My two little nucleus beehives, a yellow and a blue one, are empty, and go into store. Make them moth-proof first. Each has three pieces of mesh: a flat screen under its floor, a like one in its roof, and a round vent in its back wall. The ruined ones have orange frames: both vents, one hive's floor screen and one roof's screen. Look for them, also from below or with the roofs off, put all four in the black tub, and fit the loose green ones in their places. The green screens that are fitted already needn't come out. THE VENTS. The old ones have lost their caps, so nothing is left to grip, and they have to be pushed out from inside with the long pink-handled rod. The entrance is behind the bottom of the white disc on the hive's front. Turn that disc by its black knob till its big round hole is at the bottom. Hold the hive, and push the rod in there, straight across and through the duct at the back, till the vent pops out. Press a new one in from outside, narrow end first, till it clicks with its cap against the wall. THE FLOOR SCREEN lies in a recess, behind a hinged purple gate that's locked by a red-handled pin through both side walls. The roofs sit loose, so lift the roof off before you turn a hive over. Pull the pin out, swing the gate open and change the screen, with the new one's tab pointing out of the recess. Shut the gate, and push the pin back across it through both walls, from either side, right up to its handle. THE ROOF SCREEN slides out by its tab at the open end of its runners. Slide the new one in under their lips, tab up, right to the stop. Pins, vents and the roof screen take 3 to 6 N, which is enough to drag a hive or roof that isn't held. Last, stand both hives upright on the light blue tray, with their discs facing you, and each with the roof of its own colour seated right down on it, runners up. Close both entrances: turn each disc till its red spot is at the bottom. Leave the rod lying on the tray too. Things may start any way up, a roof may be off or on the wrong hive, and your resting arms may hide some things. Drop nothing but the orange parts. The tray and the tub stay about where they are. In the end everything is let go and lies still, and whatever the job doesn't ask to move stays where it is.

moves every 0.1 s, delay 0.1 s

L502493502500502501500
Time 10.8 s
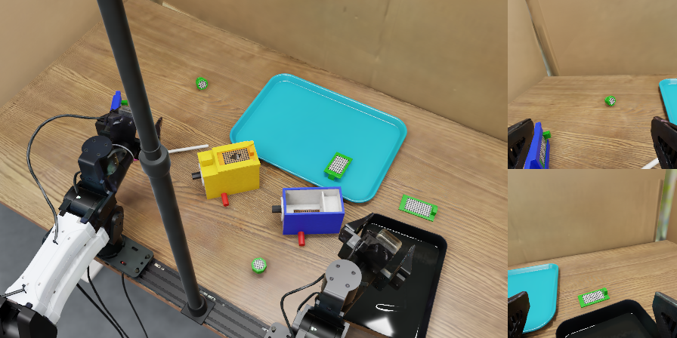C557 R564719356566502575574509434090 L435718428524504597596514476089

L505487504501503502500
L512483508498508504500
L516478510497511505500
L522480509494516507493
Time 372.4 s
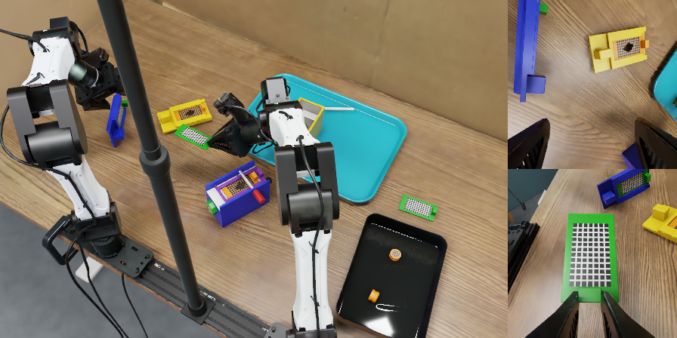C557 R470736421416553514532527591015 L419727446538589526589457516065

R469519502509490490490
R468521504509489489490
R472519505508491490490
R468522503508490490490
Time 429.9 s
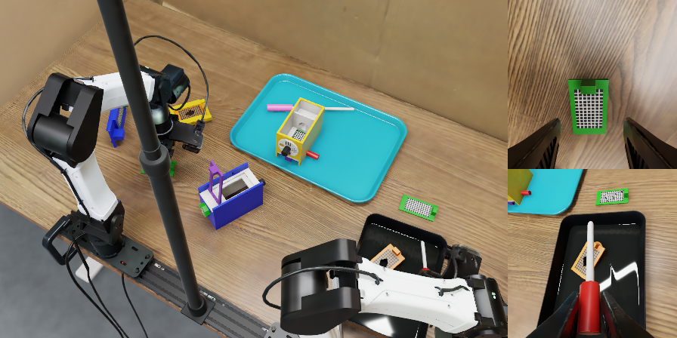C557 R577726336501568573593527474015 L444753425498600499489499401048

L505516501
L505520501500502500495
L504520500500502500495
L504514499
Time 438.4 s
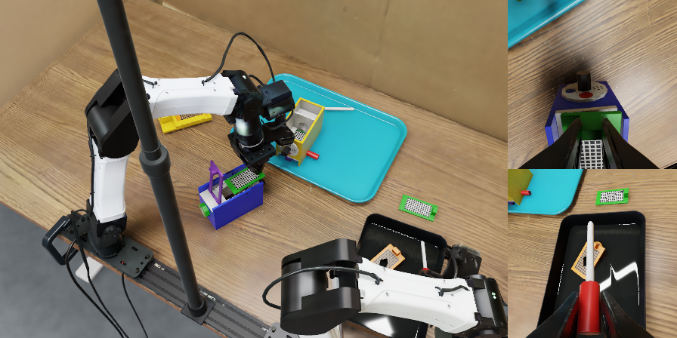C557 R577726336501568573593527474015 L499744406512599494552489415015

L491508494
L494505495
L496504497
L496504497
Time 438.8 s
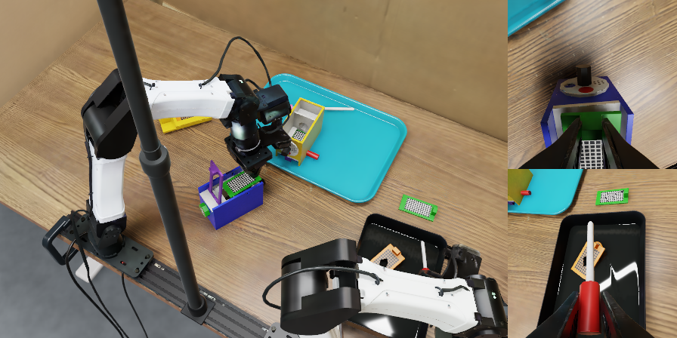C557 R577726336501568573593527474015 L498745406511599494552489415015

L496504497
L496504497
L497503498
L498502499
L498502499
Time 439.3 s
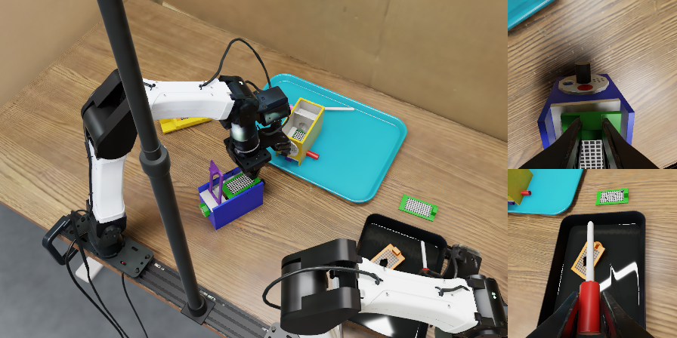C557 R577726336501568573593527474015 L497745405510599493552489415015

L498502499
L498503499
L497503499
L496502501
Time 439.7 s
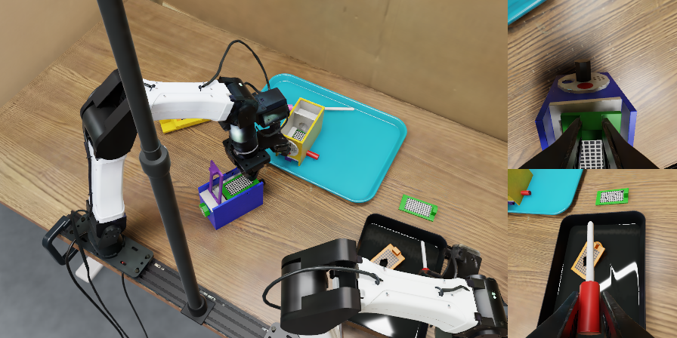C557 R577726336501568573593527474015 L496746404510599493552489415015

L495502503500499499490
L495501504
L494501505
L494501505
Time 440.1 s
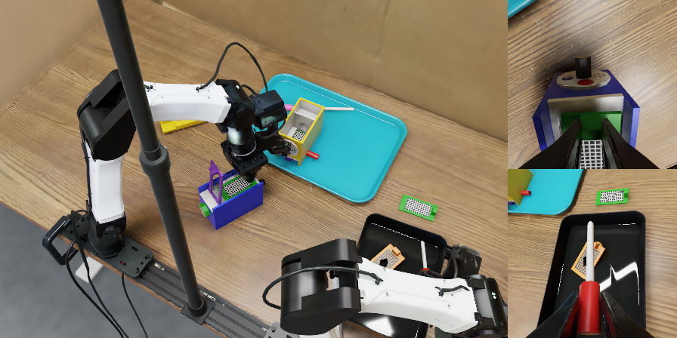C557 R577726336501568573593527474015 L495747404511599494552489415015

L494502506
L493502506
L493502505
L493503503
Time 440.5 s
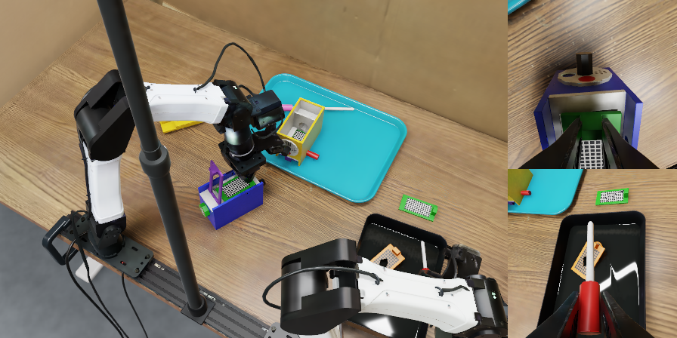C557 R577726336501568573593527474015 L494747404511599494553489416015

L493503503
L492504502
L492505502
L493505502
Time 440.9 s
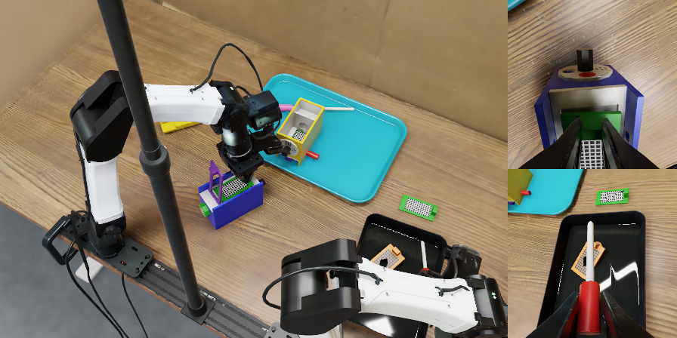C557 R577726336501568573593527474015 L493747403513599494552488416015

L493505502
L493506502
L493506503
L493506503
L494505503
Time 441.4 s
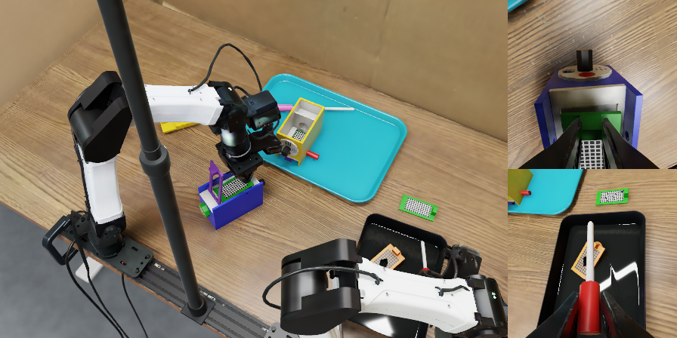C557 R577726336501568573593527474015 L493747403513599494552488416015

L494505503499501503514
L494505502500501503514
L496505502500501502511
L500503502
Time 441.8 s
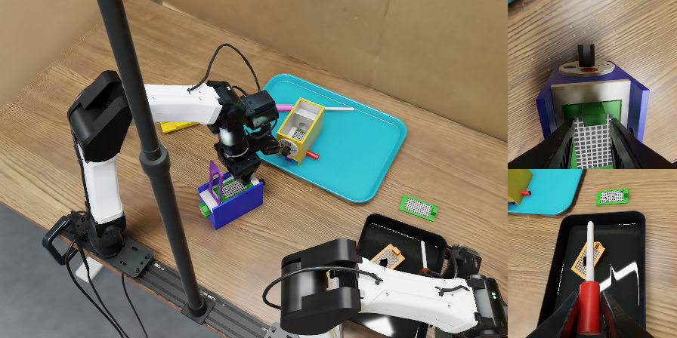C557 R577726336501568573593527474015 L492747403512599493552487416028

L501501502
L501501502
L502501502
L502500501
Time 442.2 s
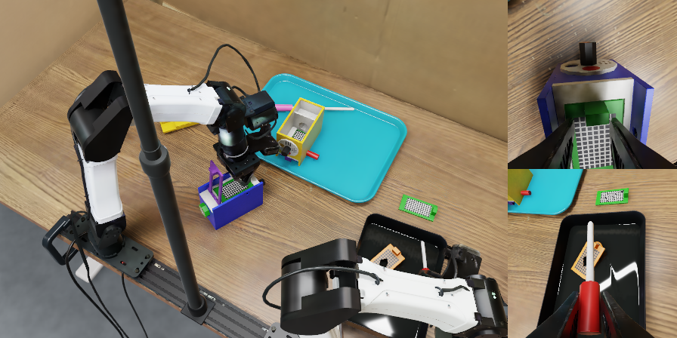C557 R577726336501568573593527474015 L491748403511599493552488415028

L502499501
L502498501
L502498501
L502498501
L502498501
L502498501
L502498501
L502498501
L502498501
L502498501
hold
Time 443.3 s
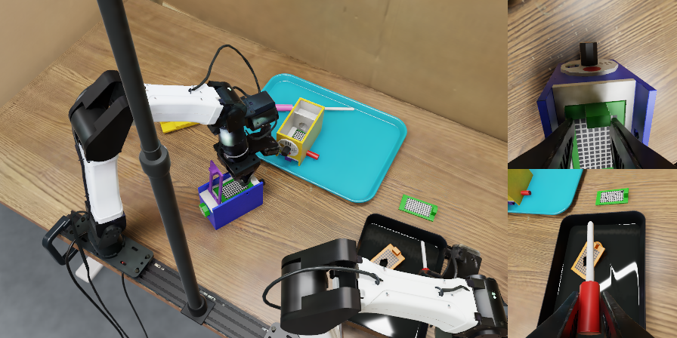C557 R577726336501568573593527474015 L491748404511599493552488415028

hold
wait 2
L502493502
L504485504501499499500
L503480503
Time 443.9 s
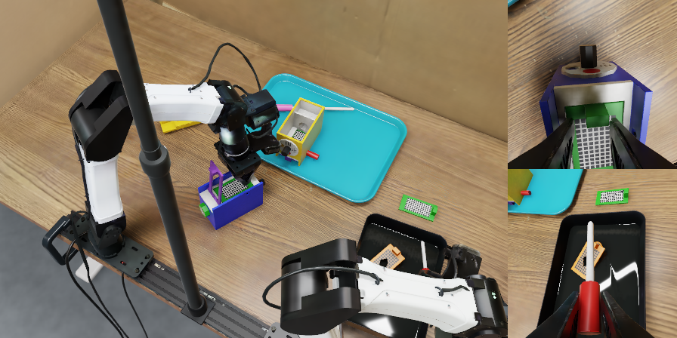C557 R577726336501568573593527474015 L492746404512599493552488415028

L498479502
L492471502503499500500
L489462504505499499500
L489449496508499495500
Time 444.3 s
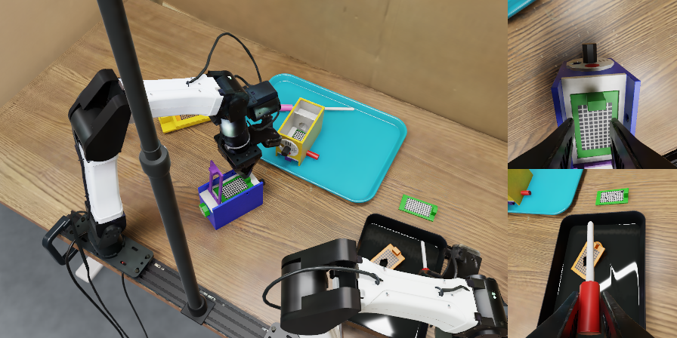C557 R577726336501568573593527474015 L491740404510599493552489415028

L490440488509499491500
L479443479510498489508
L471450473510498489508
L465456471512498488508
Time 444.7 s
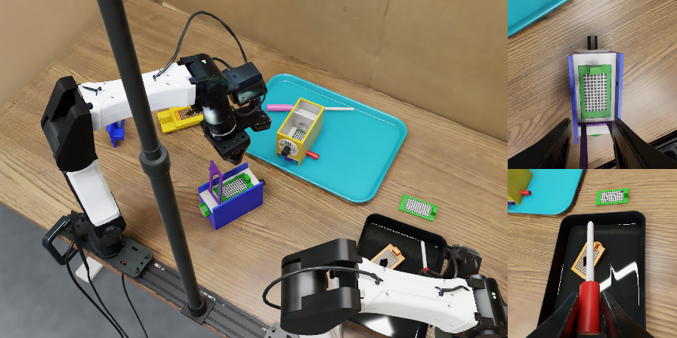C557 R577726336501568573593527474015 L486722402518598503553492416034

L462463471513498487505
L463472473514498487506
L463479475514497487500
L472491483510497491500
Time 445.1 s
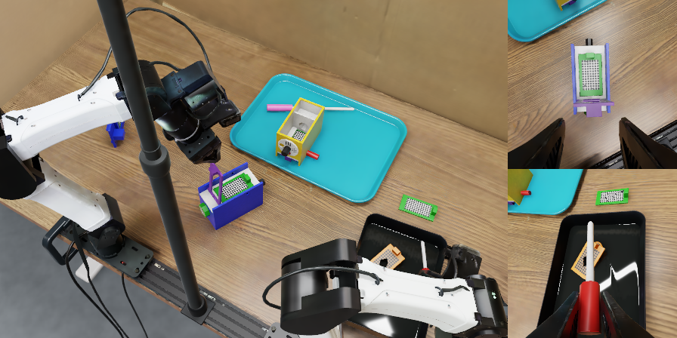C557 R577726336501568573593527474015 L474706392539590520552496415043

L476500486510496490505
L478506486511497489505
L481508489509497492500
L487511496508496492500
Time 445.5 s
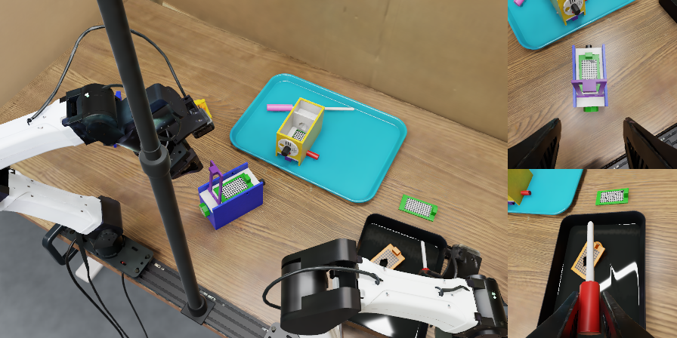C557 R577726336501568573593527474015 L468704387550582528552498415048

L494518499508495493500
L495521499506497497500
L497518502504497499500
L500515505502498501500
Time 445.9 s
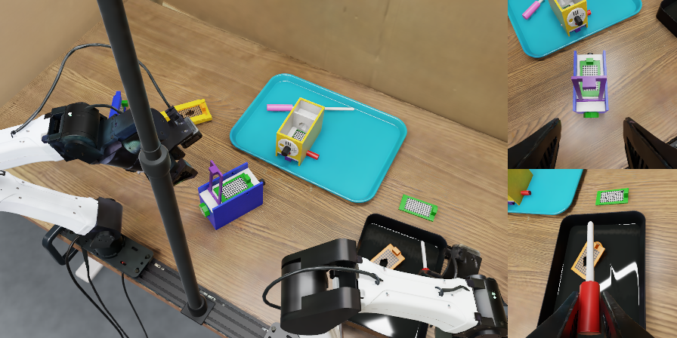C557 R577726336501568573593527474015 L467707385556575535554499416048

L500517503
L501517502
L500517502501501503500
L501517502501502503500
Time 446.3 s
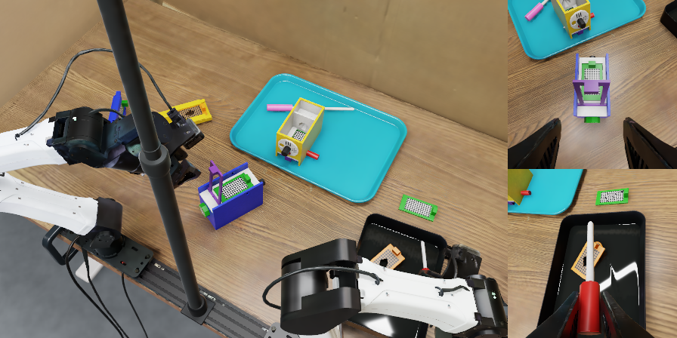C557 R577726336501568573593527474015 L468709387557574537555499417048

L501517502501502503500
L500515501500502503500
L499513499500503504500
L499512498500503503500
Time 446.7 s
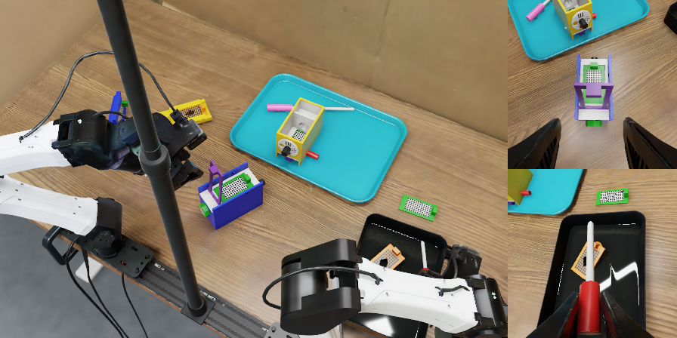C557 R577726336501568573593527474015 L469711388556573538556500417048

L499511498500503503500
L498511498500502503500
L498511498500502503500
L499508498
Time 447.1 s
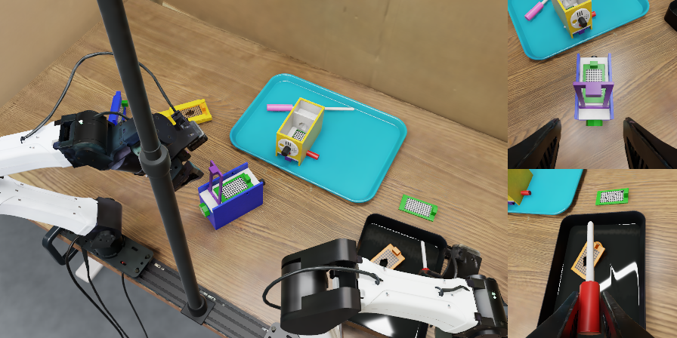C557 R577726336501568573593527474015 L468712388556574537555501416048

L499504498
L500502499
hold
hold
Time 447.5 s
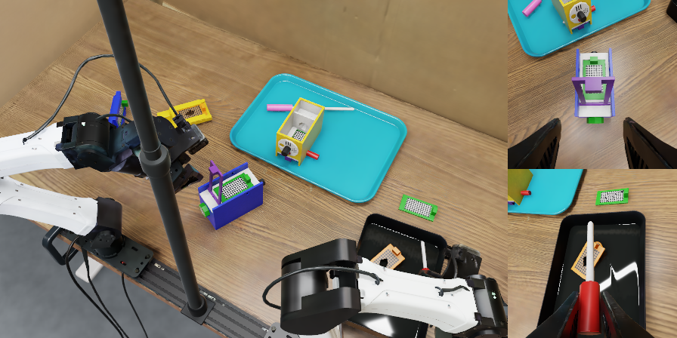C557 R577726336501568573593527474015 L468714387555575537554502416048

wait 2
L502502501
L504503502499500501500
L507508504498500502495
L510512507498499504495
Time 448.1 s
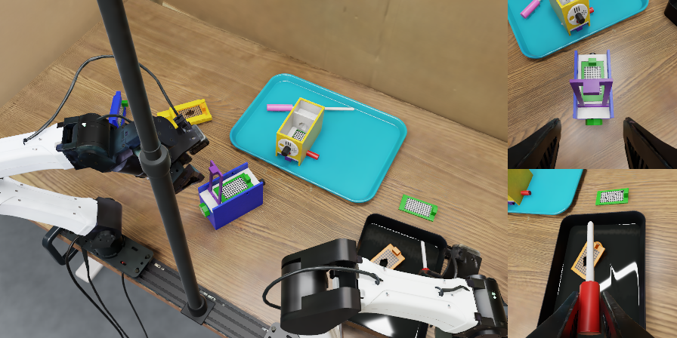C557 R577726336501568573593527474015 L470714388556574536554501416046

L512516508498499504495
L512518508498500504495
L510517508498500503495
L508516507499500503495
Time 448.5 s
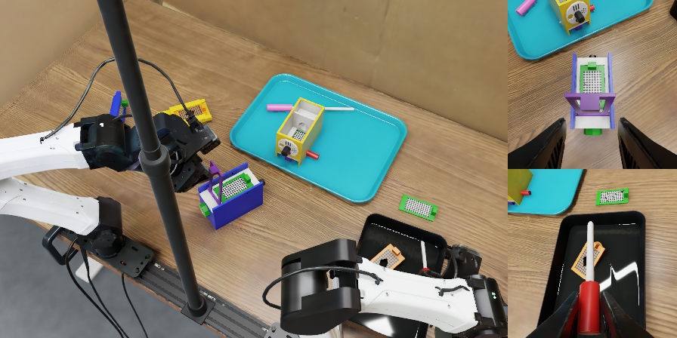C557 R577726336501568573593527474015 L474718390554576536555501416039

L507514505499500502495
L505513505499500502495
L503510505499500502495
L502507504
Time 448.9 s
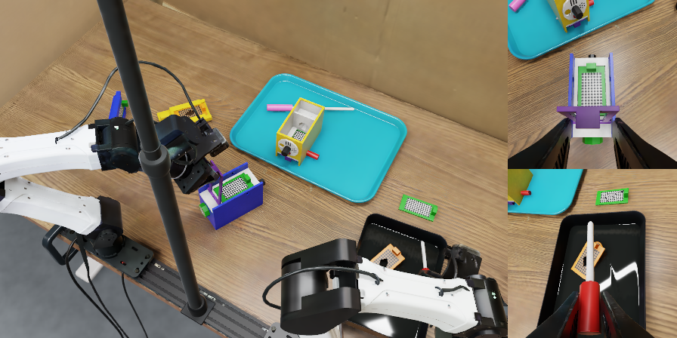C557 R577726336501568573593527474015 L477723392552578535554501416031

L501504502
L500504501
L500503502
L500502502
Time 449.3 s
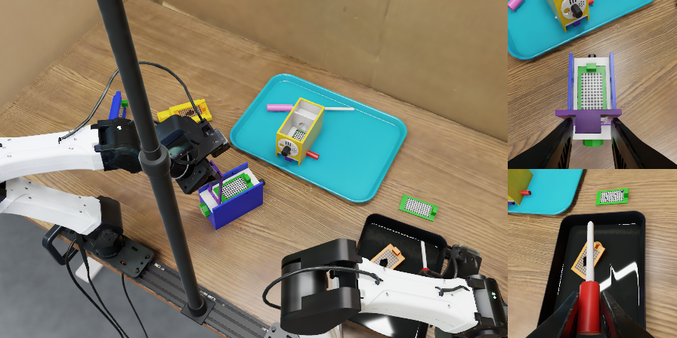C557 R577726336501568573593527474015 L477724392552578534554501416030

L500502502500499501495
L500502502500499501495
L500501502500499500495
L499500501500499500495
L499500501500500500495
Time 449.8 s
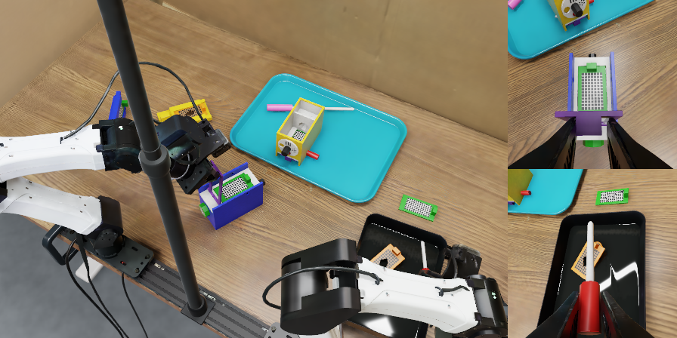C557 R577726336501568573593527474015 L477724392552578534554501416022

L499500500500500500495
L500500500500500500495
L500500499500500500495
L500500499500500500495
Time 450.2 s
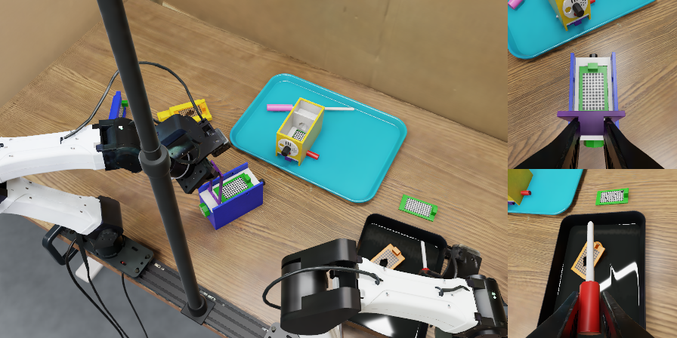C557 R577726336501568573593527474015 L477724393552578535554501416018

L500500499500500500495
L500500500500500500509
hold
L502494501499500501500
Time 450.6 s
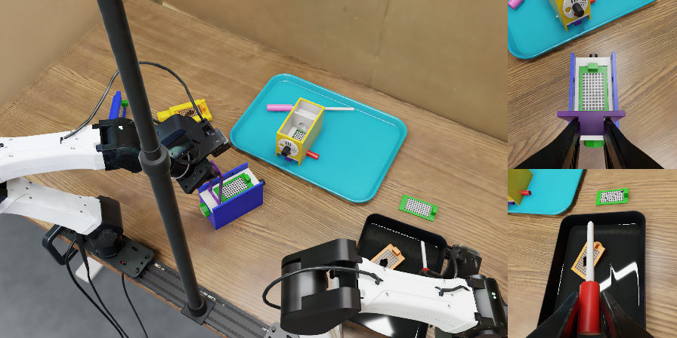C557 R577726336501568573593527474015 L477724393552578535554501416018

L504488502
L508488504496500506500
L512489507493500508500
L516491510491500511500
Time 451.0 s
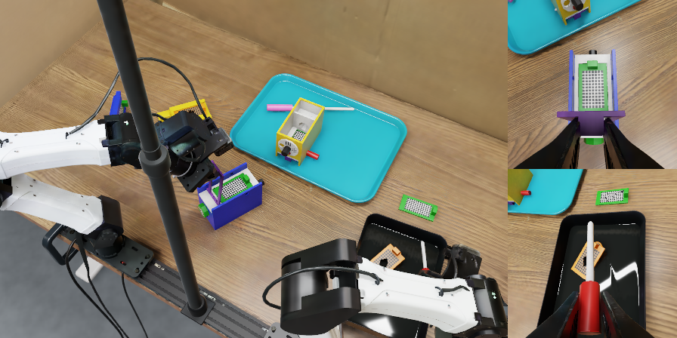C557 R577726336501568573593527474015 L477724393546583532554502416018

L518492511490500513500
L521493512489501515500
L522494512488501515500
L522496513488501515500
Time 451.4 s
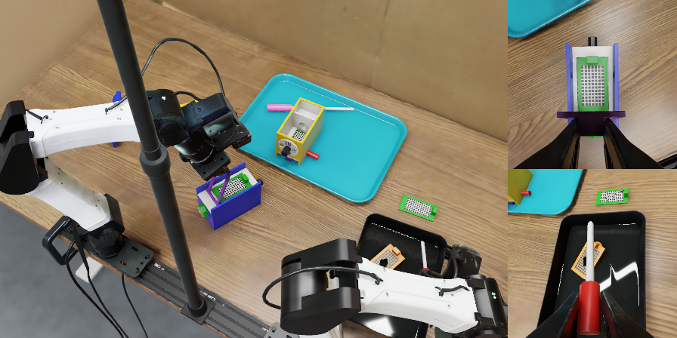C557 R577726336501568573593527474015 L482725396524595518555502417018

L522498513488501515500
L522500513489501515500
L522502514489501514500
L523505515490500512500
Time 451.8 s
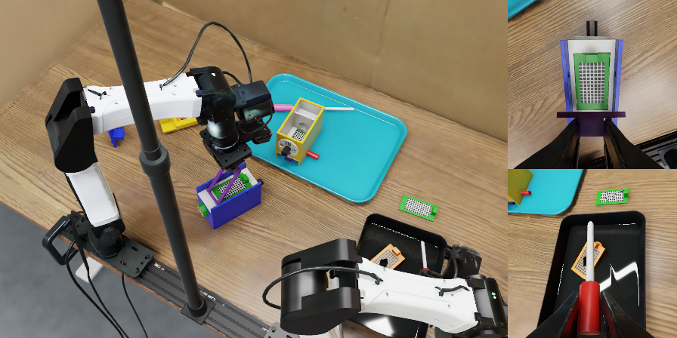C557 R577726336501568573593527474015 L487728399500600503555502416018

L524508515491500510500
L527513516494500505500
L530518518
L521523514498500500500
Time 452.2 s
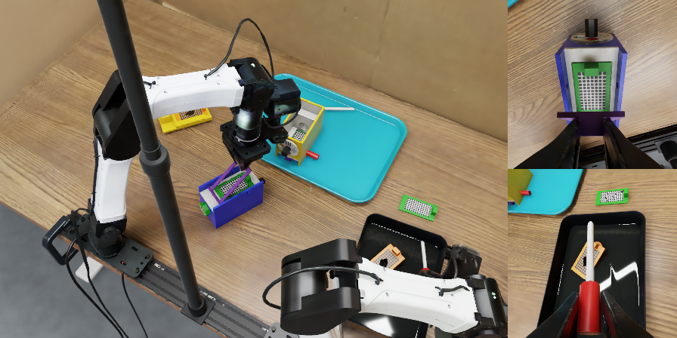C557 R577726336501568573593527474015 L493733403488599495554502416018

L513524509498500500500
L506523505498500501500
L504522504
L502521504498499502500
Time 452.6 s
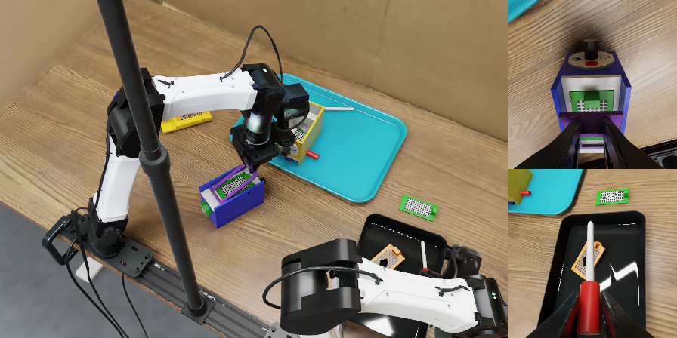C557 R577726336501568573593527474015 L496739405489599495554502416018

L501520503498499502500
L500516502498499502500
L500515501498499502500
L500515501498499502500
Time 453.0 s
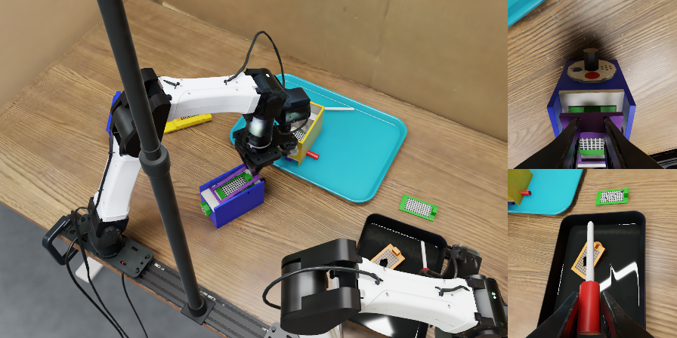C557 R577726336501568573593527474015 L497742406489599495554501416018

L500516501498499503500
L499514501498499503500
L499513501498499502500
L499513501
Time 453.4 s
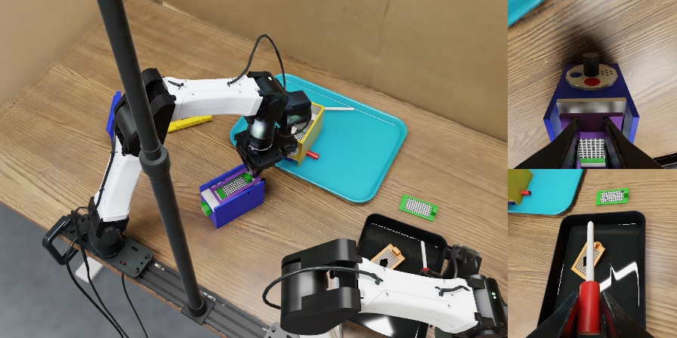C557 R577726336501568573593527474015 L498745406488599494554502416018

L498511501
L498509500
L498508500
L498508500
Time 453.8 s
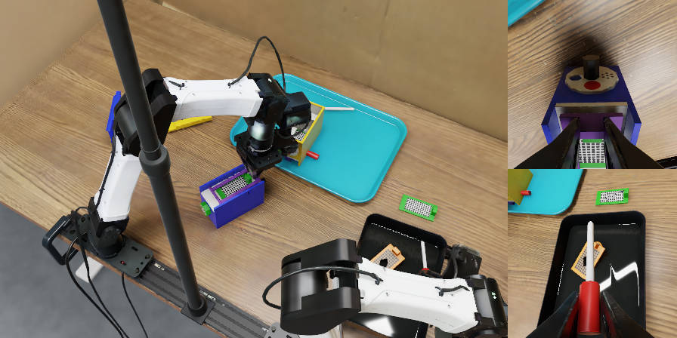C557 R577726336501568573593527474015 L498746406489599495554501416018

L498508500498499502515
L498507500498499502515
L499506500498499502508
L500502501
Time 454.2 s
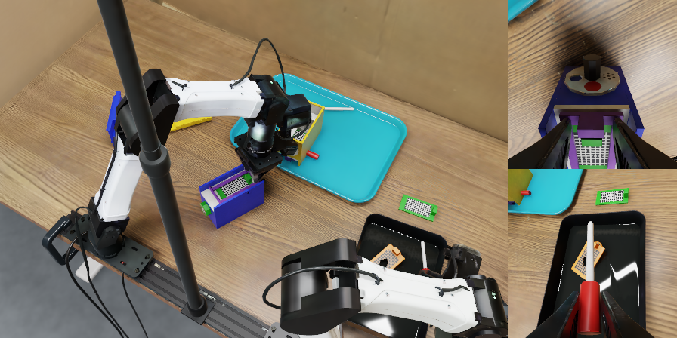C557 R577726336501568573593527474015 L497747406487599494554501416033

L500501501
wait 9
L503494502500500499500
L505487503
L507476501504500497500
L509465499507500495500
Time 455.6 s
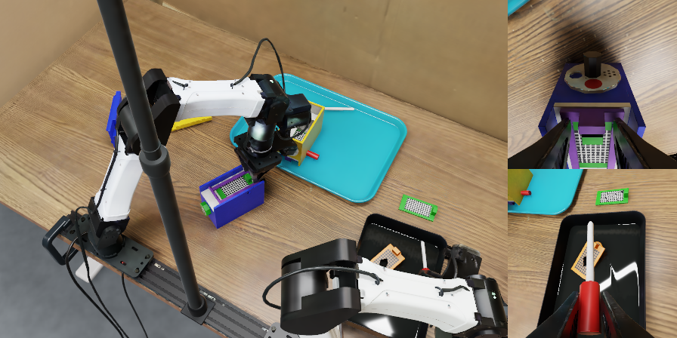C557 R577726336501568573593527474015 L497747406486599492554501416033

L499465492509500492500
L489465487510500489500
L478464480511501486517
L473466478511501485517
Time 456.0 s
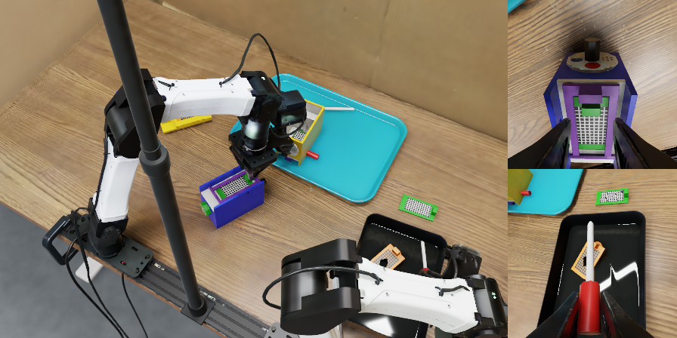C557 R577726336501568573593527474015 L493740403493600497555502416042

L473470479511501486507
L473473478510501486516
L473477478510501485516
L474479478509501486508
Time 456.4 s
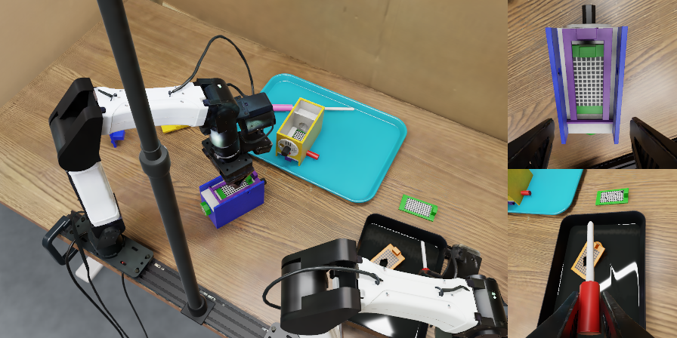C557 R577726336501568573593527474015 L483734395507600506554501416065

L477485481508500486517
L482491485507499487517
L487495490505499491508
L493499498504497495507
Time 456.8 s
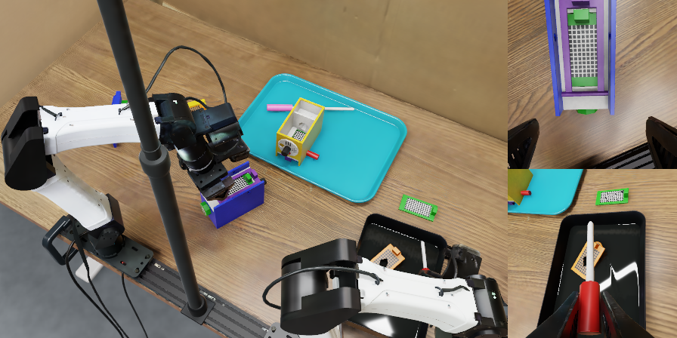C557 R577726336501568573593527474015 L476732390519598511553499415082

L498502504504496496507
L498504506503496497500
L498501506503497497500
L499499505503498498500
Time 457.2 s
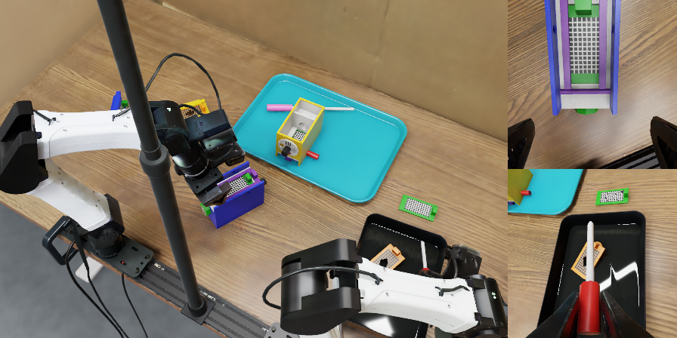C557 R577726336501568573593527474015 L475735390520597512555499416088

L500499505503499498500
L500501505503500499500
L500503505503501500500
L500502505503501500500
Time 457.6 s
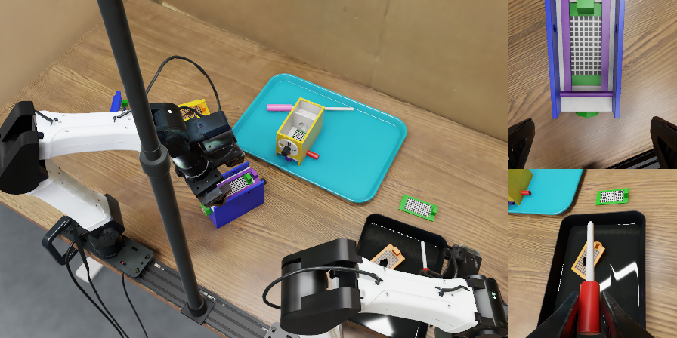C557 R577726336501568573593527474015 L475736390521597512555499417088

L500500505503501500500
L500498504503501500500
L500497504503501500500
L500497504503501500500
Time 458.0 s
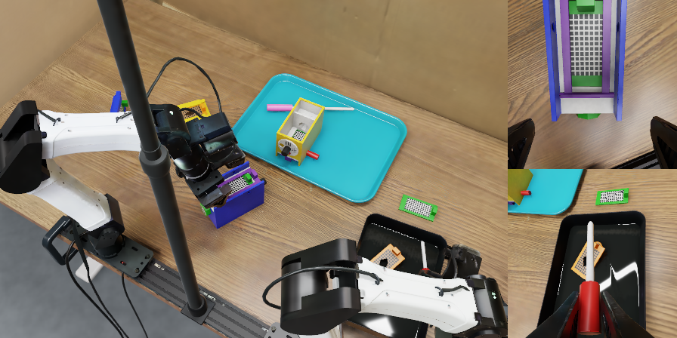C557 R577726336501568573593527474015 L475737390520597512555499416088

L500496504503500499500
L500496504
L501496503
L501496502
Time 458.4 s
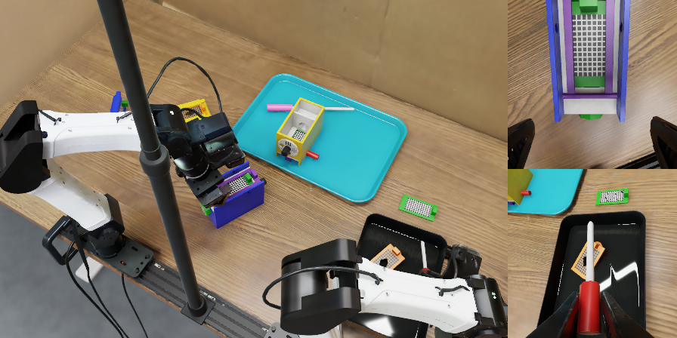C557 R577726336501568573593527474015 L475738391519597513555501416088

L501496501
L501497500
L501497500
L501498500
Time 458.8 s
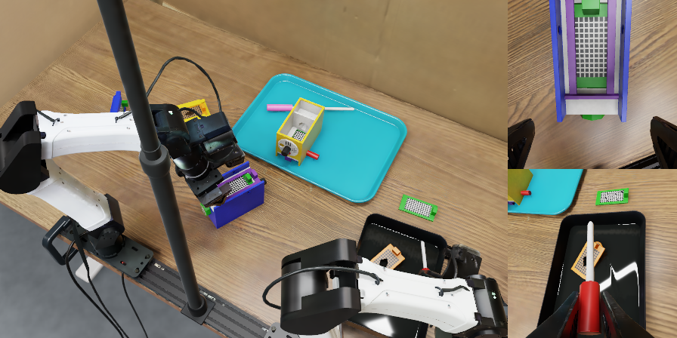C557 R577726336501568573593527474015 L475737391520597514555501416088

hold
hold
R488503508502496500490 L502502500
R475505515505491500490 L503505500499501499500
R465510519506487499490 L504512502
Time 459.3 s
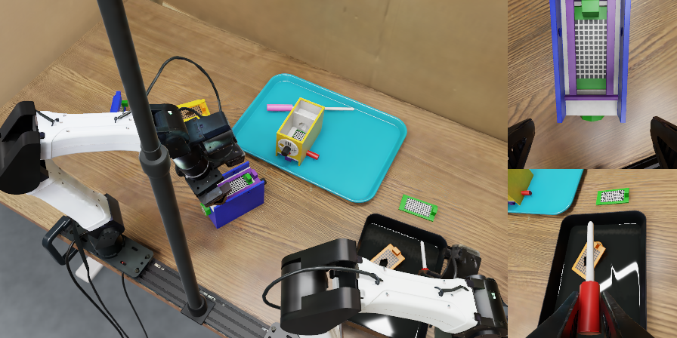C557 R575728337499568574593528475015 L476736392522596515555501416088

R463512521507485497490 L503520502
R461513521507485498490 L501524501498501503500
R461513520507485499490 L499526500497501505500
R461513519507486499490 L499524500497501504500
